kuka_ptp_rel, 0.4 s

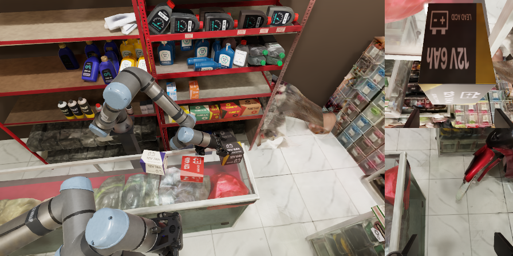R joints -72 -53 -112 -79 81 16, 367 -459 412, 46 -2 -89, -2 -100 1, 88. L joints -116 -125 -103 9 113 162, 675 33 153, 82 4 -57, -5 100 -1, 88. Camera 395 -570 1141, 7 61 -79, 99 -12 0

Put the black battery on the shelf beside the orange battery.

L: PTP_REL {A1 0.76, A2 -3.40, A3 2.34, A4 1.25, A5 -0.60, A6 0.51}
